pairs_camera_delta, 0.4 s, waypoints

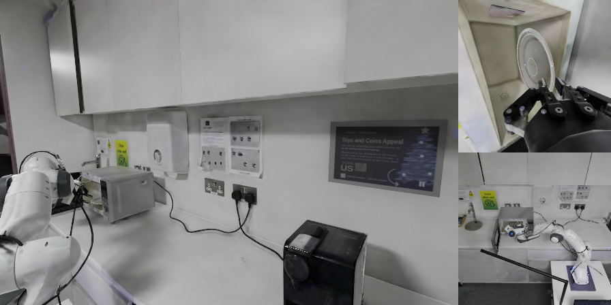R -864 289 1395, 42 44 79, -27 89 -36, 26. Camera 555, -1 -99 -13

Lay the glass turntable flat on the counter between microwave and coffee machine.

position x=+2 y=+17 z=+24 rotation rx=-2.1 ry=-1.1 rz=+1.2
